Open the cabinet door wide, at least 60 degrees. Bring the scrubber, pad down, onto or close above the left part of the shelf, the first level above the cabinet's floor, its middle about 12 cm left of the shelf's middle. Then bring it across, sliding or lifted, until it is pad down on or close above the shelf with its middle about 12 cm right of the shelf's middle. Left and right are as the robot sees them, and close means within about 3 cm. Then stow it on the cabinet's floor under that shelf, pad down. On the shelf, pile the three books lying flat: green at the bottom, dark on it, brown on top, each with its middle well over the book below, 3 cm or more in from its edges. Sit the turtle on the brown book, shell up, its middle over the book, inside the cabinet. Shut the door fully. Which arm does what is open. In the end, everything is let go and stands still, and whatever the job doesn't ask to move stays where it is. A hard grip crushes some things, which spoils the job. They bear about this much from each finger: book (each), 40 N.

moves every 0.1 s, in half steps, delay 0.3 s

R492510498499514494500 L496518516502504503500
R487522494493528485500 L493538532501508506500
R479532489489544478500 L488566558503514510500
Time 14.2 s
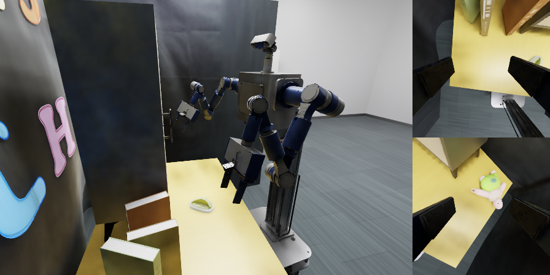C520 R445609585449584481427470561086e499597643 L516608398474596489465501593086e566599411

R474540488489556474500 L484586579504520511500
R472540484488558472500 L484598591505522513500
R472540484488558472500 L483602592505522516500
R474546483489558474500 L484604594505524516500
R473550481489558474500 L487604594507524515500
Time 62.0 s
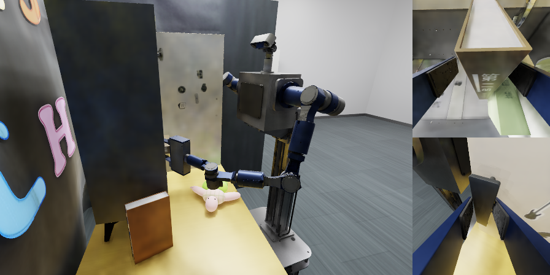C520 R508557559555555437425500434029e476583608 L441595473424500565500600499073e571600406

R502504503 L522502506
R502504503 L546502510
R502502503 L572508515
R502502503 L590506518
R500504504 L579508516
R502504503 L558508512
R502504503 L523494519
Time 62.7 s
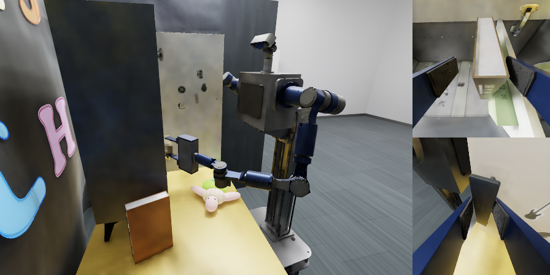C520 R508557559555555437425500434029e476583608 L452594476424499565499600500073e578602403

R502504503 L498480527
R502504503 L482462541
R502504503 L477452556
R500504504 L481456546
R500504504 L486468532
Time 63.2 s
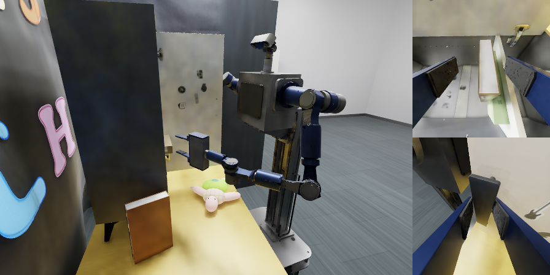C520 R508557559555555437425500434029e476583608 L461594481424500565500600500073e585603399

R502504503 L471484510
R502502503 L452494494
R502502503 L437498484
R502504503 L431496486
R502504503 L435496485
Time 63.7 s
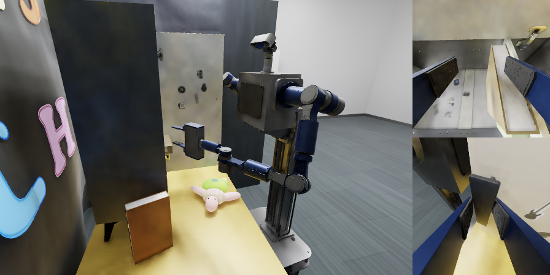C520 R508557559555555437425500434029e476583608 L455585490424500565500600499073e572596397

R502504503 L446496488
R502504503 L471498494
R502504503 L493498500
R500504504
R500504504
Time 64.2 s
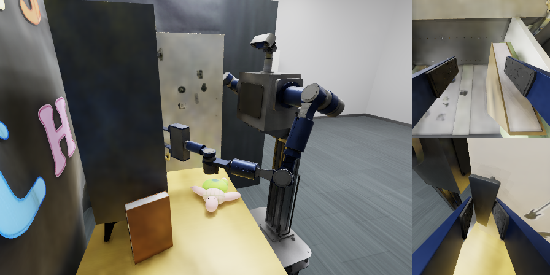C520 R508557559555555437425500434029e476583608 L439585486424500565500600499073e563595405

R502504503
R502502503
R502504503
R502504503
R502504503 L526500505
R502504503 L553500510
R502504503 L591506508504500500500
R500504504 L619508504506498499500
R500504504 L614526488493490497500
R502504503 L598536474480482498500
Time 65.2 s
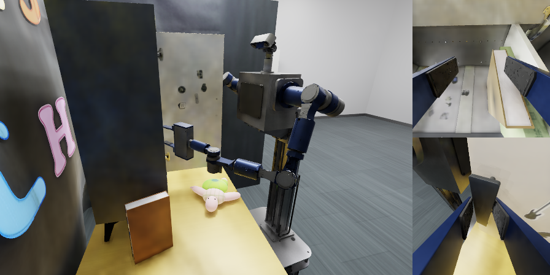C520 R508557559555555437425500434029e476583608 L446584488424499565499600501073e567595401

R502504503 L561536470472480500500
R502502503 L529536471468482501500e520494483
R502504503 L513532471468482501500
R502504503 L512536477473482498500
R502504503 L510538471462478499500
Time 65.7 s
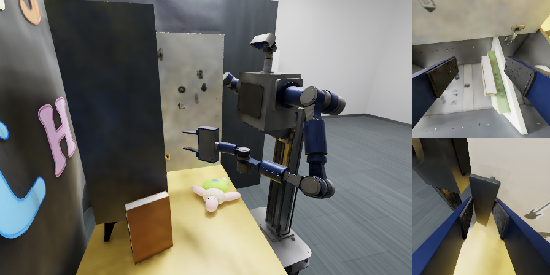C520 R508557559555555437425500434029e476583608 L469591483416507554499599486073e581593388

R502504503 L513546464453474500500
R502504503 L518554459449470500500e548570595
R502504503 L517556455444466501500
R500504504 L518558452442466500500
R500504504 L515556451440468501500e541540596
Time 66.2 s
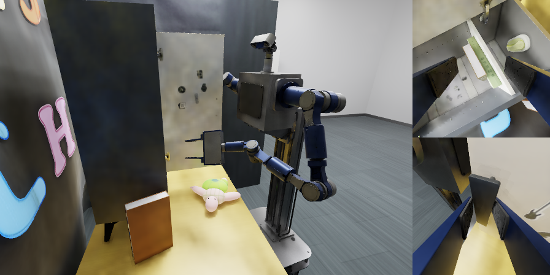C520 R508557559555555437425500434029e476583608 L472601474407522529505586449073e589603399

R502504503 L502568433444474492500
R502504503 L489578416446478483500
R502504503 L470582399452486475500e481498504
R502502503 L458582395462494467500e475494497
R502502503 L457578397469494467494
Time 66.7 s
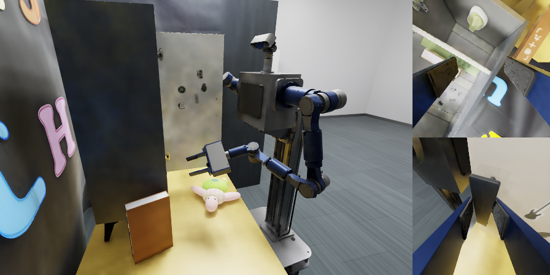C520 R508557559555555437425500434029e476583608 L475616461405529492523552418073e597614419

R502504503 L459574401468494470494
R502504503 L469554425475496478500
R502504503 L479534450485498486500e487502517
R500504504 L489516478493500492500e503508524
R500504504 L498506497
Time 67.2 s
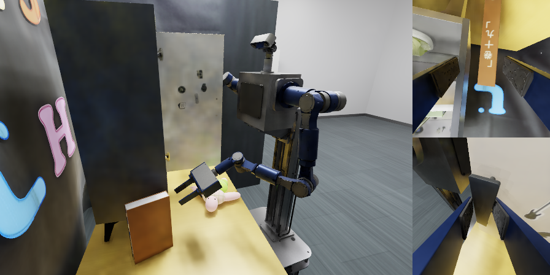C520 R508557559555555437425500434029e476583608 L465638434417546470538509408069e588612417

R502504503
R502504503
R502504503
R502504503
R502504503
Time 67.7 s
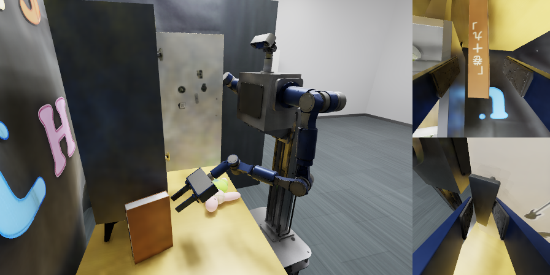C520 R508557559555555437425500434029e476583608 L463642427420550465540500408068e586612419

R502504503
R502504503 L484512493
R500502504 L466524486
R500504504 L453532479
R502504503 L445536479e469494514
R502504503 L451532480e470494516
R502504503 L459526485
R502504503 L477512493500500500494
R502504503 L495500499500500500494
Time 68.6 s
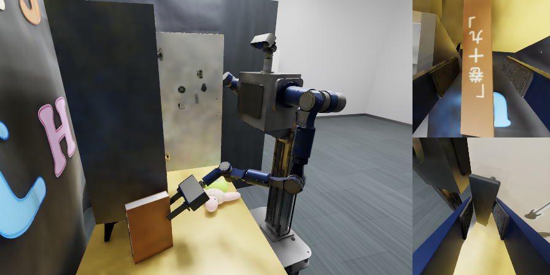C520 R508557559555555437425500434029e476583608 L453650423421550466540500408068e580610420

R502504503 L500498500501500502488
R502504503 L500500500500500500488
R502504503 L500500500500500500488
R500502504 L499500498500500500488
R500504504 L500500500500500500488
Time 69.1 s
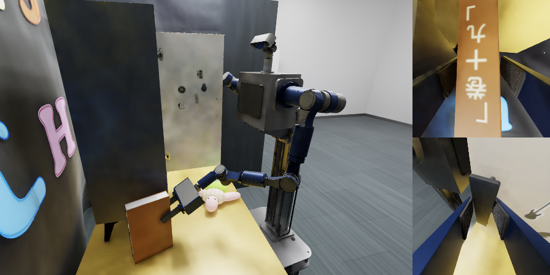C520 R508557559555555437425500434029e476583608 L449652422420550466540501408058e577610421

R502504503 L500500500500500500488
R502504503 L500502500500500500488
R502504503 L500500500500500500488
R502504503 L500500500500500500488
R502504503 L500500500500500500494
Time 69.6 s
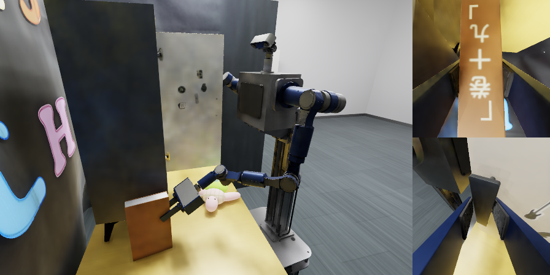C520 R508557559555555437425500434029e476583608 L449652422420550466540500408040e577610421

R502504503 L500500500500500500494
R502504503 L507482500500500500494
R502504503 L514466501500500500504
R500504504 L557468501503502498500
R500504504 L597476503506504494500
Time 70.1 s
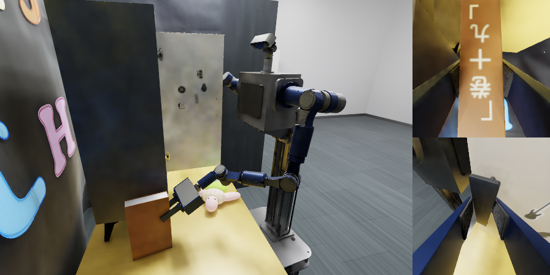C520 R508557559555555437425500434029e476583608 L449652422420550466540501408039e578610420

R502504503 L625488502508504493500
R502504503 L633488504508502493500
R502504503 L630476515517502497500
R502504503 L623458527525504503500
R502504503 L591430543540504513500
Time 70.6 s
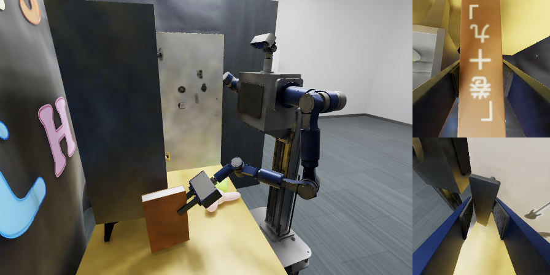C520 R508557559555555437425500434029e476583608 L470644423421554470538504408039e594611414

R502504503 L563410558553502522500
R502504503 L539396565559500528500
R500504504 L530398566559500528500
R500504504 L515396572560502527500
R502504503 L510398578559502525500
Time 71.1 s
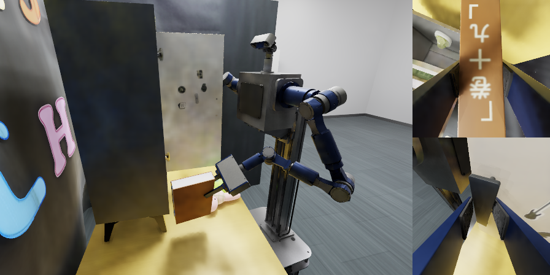C520 R508557559555555437425500434029e476583608 L493629432416553489534535413039e619610408

R502504503 L490400588561502524500
R502502503 L472408594560504522500
R502504503 L455416599556506520500
R502504503 L444422601552506518500
R502504503 L443428595549506515500
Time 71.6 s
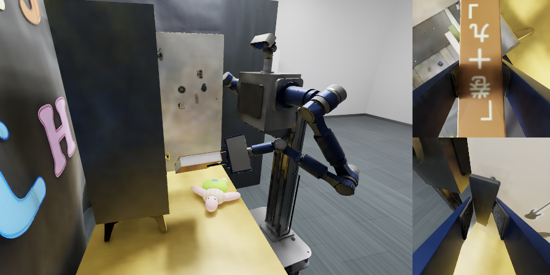C520 R508557559555555437425500434029e476583608 L496601455405527516517585451039e630611423

R500504504 L444434589545506513500e441512580
R500504504 L457452565531504509500e457506561
R502504503 L472466543521502508500
R502504503 L486482520512502504500
R502504503 L496494505
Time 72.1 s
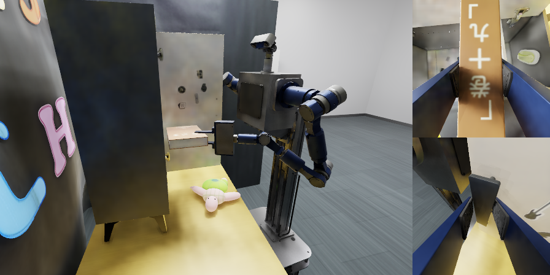C520 R508557559555555437425500434029e476583608 L482583480404505528503600493039e617617443

R502504503
R502504503
R502504503
R502504503
R500504504
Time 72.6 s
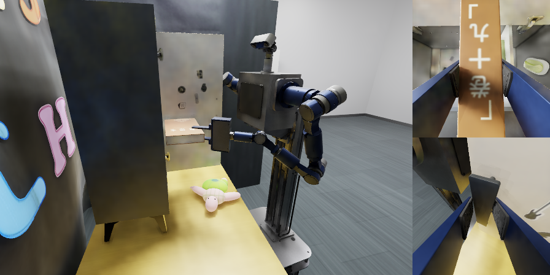C520 R508557559555555437425500434029e476583608 L479580484404500529500600500039e613617448

R500504504
R502502503 L474502495500496500500
R502504503 L445504491500494500500
R502504503 L415504483500494500500
R502504503 L393506478
R502504503 L391504474
R502504503 L396504474498504501500
R502504503 L417506478
R502504503 L437506480499504503500
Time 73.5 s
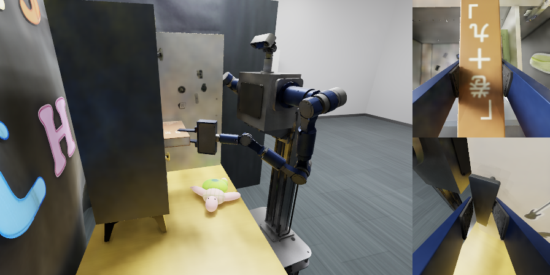C520 R508557559555555437425500434029e476583608 L460583480403501526501600500039e598617447

R500504504 L463514489
R500504504 L480516493
R502504503 L492512498500500500537
R502504503 L497502499500500500537
R502504503 L500500500500500500517
